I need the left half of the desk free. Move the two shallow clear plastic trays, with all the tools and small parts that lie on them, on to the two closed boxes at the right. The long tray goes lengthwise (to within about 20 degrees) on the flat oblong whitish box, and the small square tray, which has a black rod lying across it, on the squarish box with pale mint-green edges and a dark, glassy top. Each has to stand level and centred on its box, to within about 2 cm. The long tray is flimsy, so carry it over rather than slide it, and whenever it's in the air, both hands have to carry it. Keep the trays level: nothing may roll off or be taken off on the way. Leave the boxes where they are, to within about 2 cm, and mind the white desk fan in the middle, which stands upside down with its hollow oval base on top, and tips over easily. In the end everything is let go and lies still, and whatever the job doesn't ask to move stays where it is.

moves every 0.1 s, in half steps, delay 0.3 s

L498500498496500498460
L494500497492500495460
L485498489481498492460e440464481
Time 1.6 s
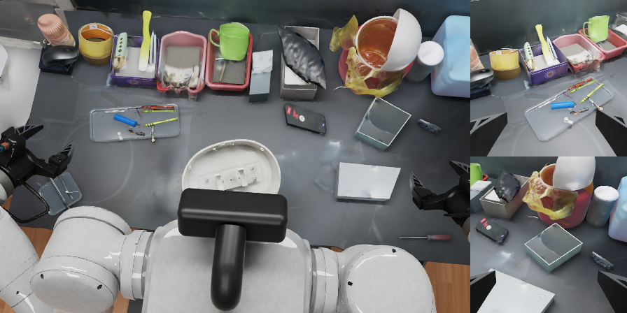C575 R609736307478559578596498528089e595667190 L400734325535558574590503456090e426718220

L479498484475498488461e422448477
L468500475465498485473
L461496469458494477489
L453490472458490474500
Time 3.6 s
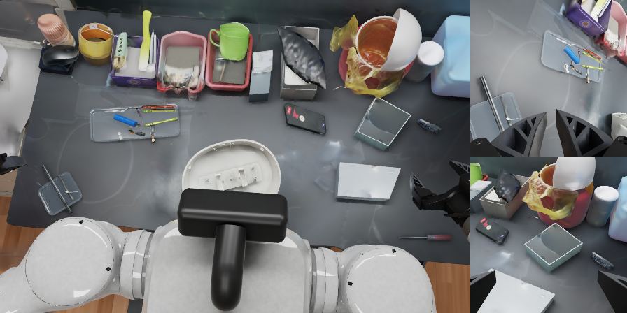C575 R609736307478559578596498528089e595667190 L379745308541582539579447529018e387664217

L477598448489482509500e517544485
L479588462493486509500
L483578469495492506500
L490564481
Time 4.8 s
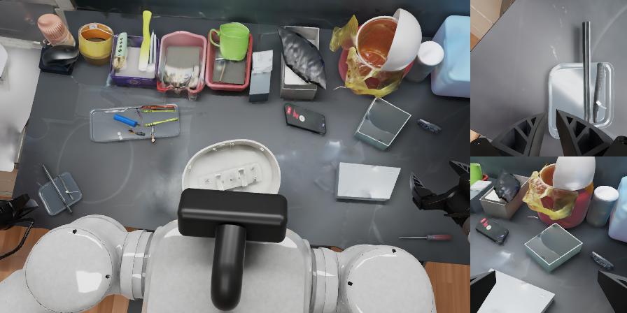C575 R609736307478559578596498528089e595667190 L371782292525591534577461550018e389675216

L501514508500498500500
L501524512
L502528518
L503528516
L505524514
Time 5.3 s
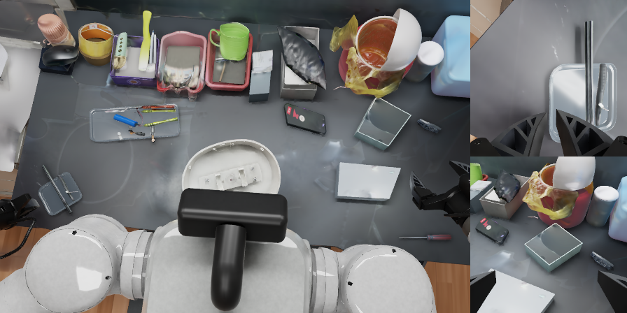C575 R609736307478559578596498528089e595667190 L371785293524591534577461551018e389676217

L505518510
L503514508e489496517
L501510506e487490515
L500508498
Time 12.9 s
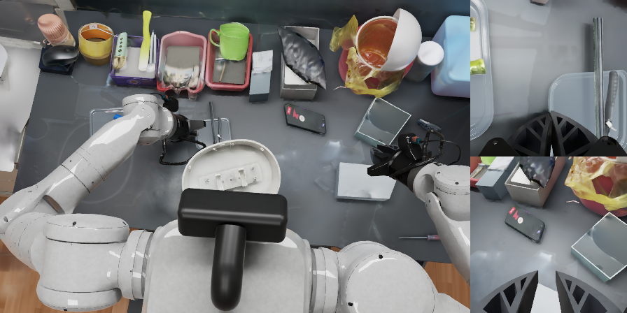C575 R582747322471576558594512532017e613670213 L474791345538591518592461507006e402711272

R450520526482494502500 L494492497e488488505
R444526529480494502500 L492484495e484484505
R439528533480494500500 L480458498
R437530536480496500500 L468438499
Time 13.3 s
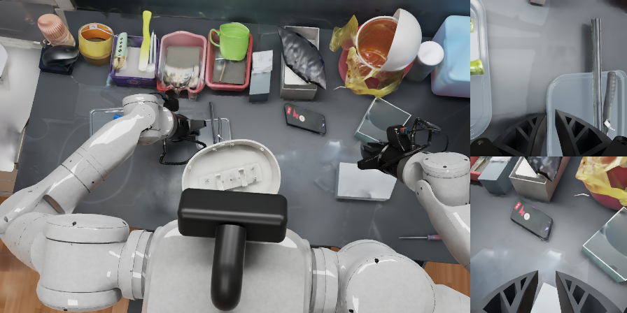C575 R575749325469581549593517531017e618668225 L474790344538591518592461508017e401710272

R435530538482496502500 L443432511
R435532538482496502500 L425438516498502502500
R429536538478498500500 L400452529496504502500
R419538543478498500500 L387460538496506502500
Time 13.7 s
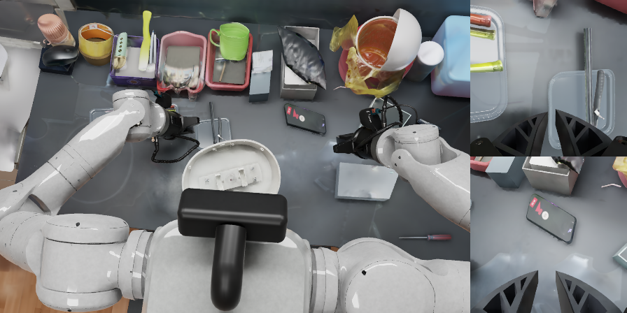C575 R561754332466586537592524530017e621662251 L468780344538591517591460507017e395703272

R408538550478498502500 L385476536494504503500
R404540548478500502500 L400484531492504503500
R398538547478502502500 L420490523494502503500e486464519
R395538541478502504500 L435492520496502502500e480446526
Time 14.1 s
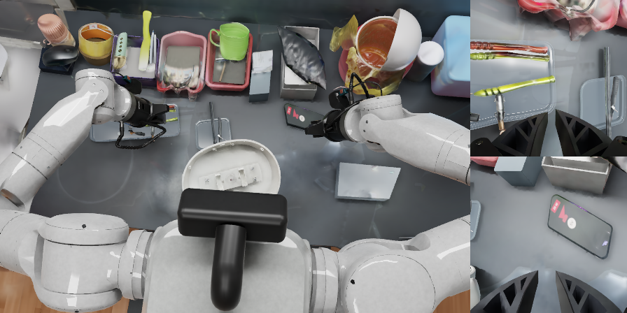C575 R545762340464591522592530526017e612657280 L447773349538592511592462505017e388694273

R394538533480502504500 L437496511494504504500
R396536527480504502500 L437494515496504504500
R403534514482504502500 L439492515498502504500
R410532510486504501500 L439492513498502504500
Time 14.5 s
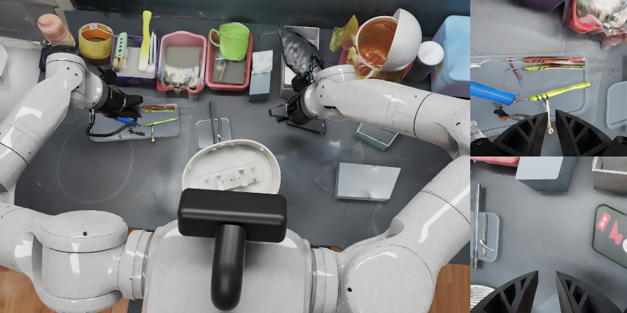C575 R524769347462592508591536518017e596661301 L434773351537593505593463504017e386686277

R430534498490504501500 L437494513498502504500
R439534493492502503500 L433496514499500506500
R459534493 L419500513503496510500
R470532497 L404504508505494514500
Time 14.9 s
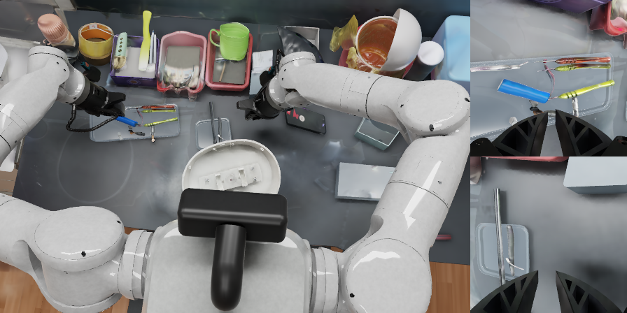C575 R506775349461592499592538512017e581668310 L423773352536593502593464503017e384677281

R484524499 L406516500509490513500
R490516499 L415526495513486513500
R496508502 L441536487509490509500
R498504502 L461540485503494506500
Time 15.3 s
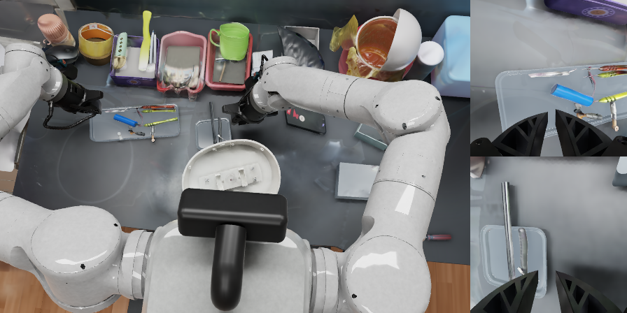C575 R500781347461592497591539511017e575673312 L405774355528596508596472506017e383672281

L487532491
L500524496
L506512499
L502506498
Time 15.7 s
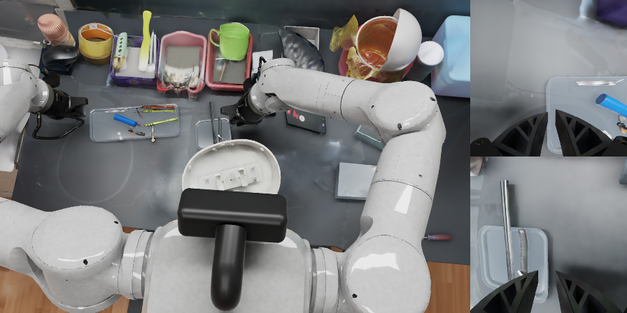C575 R499782347461592497591539511017e574674313 L396780353522597513597477510017e382672279

hold
L502502498
L502502498
L502502498
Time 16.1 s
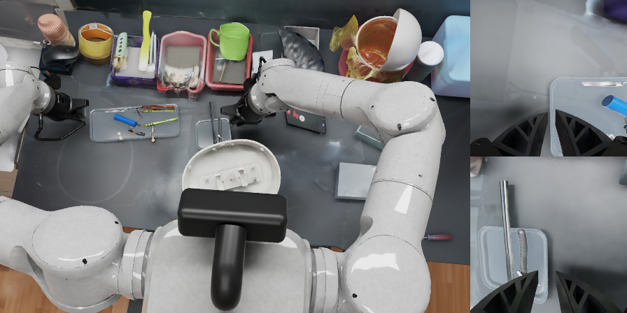C575 R499782348461592497591539510017e574674313 L396782354522597513597476510017e382673279

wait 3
R496506500
R494512503
R490520503
R488526505
R488526501
R490524499
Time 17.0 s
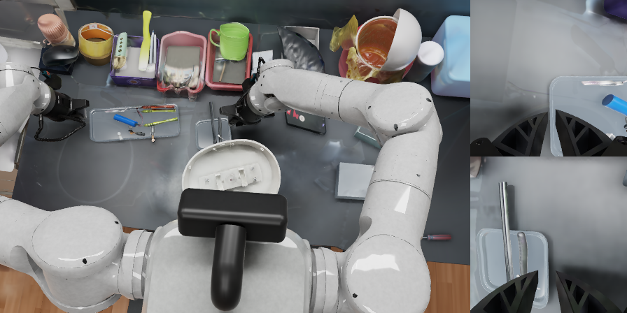C575 R498784348461592498591539510017e572676313 L396782353522597513597476510017e382673279

R492518499
R494514499
R496510500
R498508500
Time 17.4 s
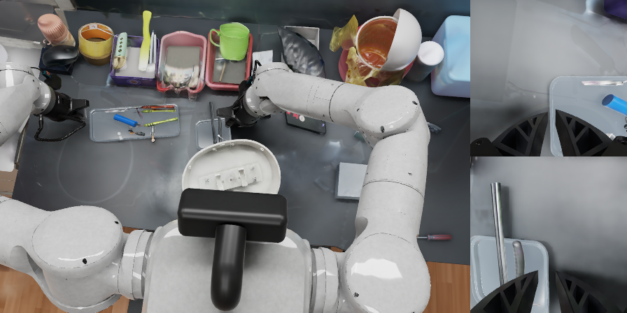C575 R496789348460592497591540510017e569679313 L396782353522597513597476510017e382673279

R500504500500500498484
R500504498500500498484
R500502498500500500494
hold
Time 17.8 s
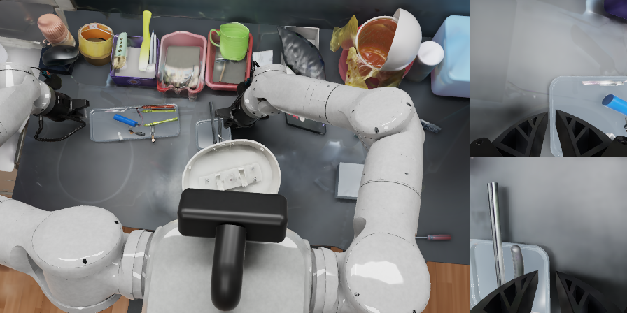C575 R495790349461592498591539510006e567680313 L396782353522597513597476510017e382673279

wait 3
R502496498
R502490498
R500478500
R500466504
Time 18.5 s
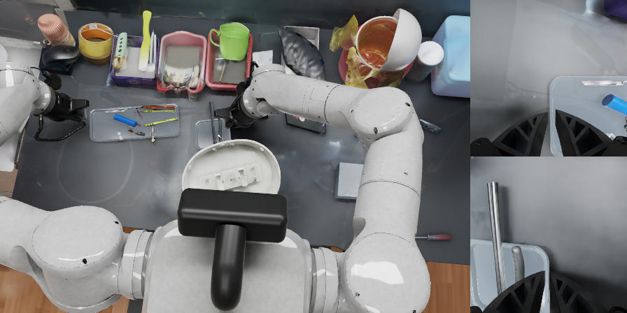C575 R495790349461592498591539510004e568680313 L396782353522597513597476510017e382673279

R499466506
R498476504
R498486502
R500492504
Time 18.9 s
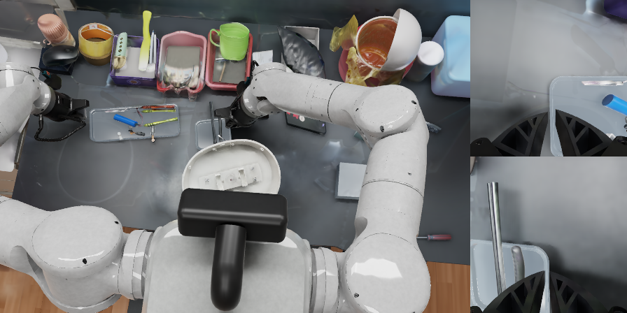C575 R495786348461592497592539510004e569678313 L396782353522597513597476510017e382673279

R500494504
R500494504
R498494504
R499494506
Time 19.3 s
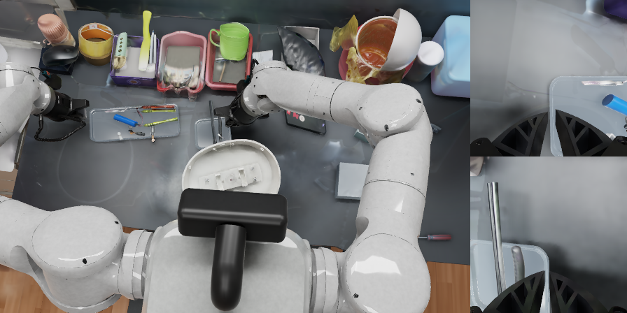C575 R495785348461592497591539510004e570677313 L396782353522597513597476510017e382673279

R500496504
hold
hold
hold
hold
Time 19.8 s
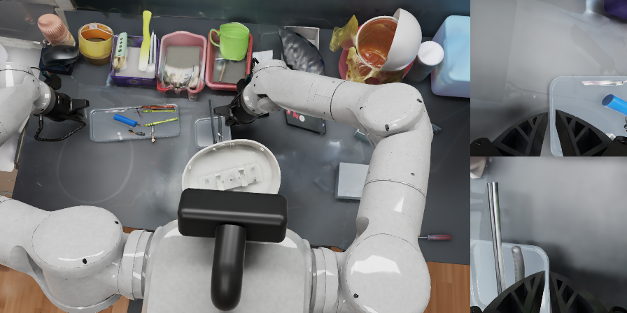C575 R495785348461592498591539510004e570676313 L396782353522597513597476510017e382673279

R500492502
R503486506
R509468511500502500497
R515456515500504500497
R528436520500508500497
R538426519500510500497
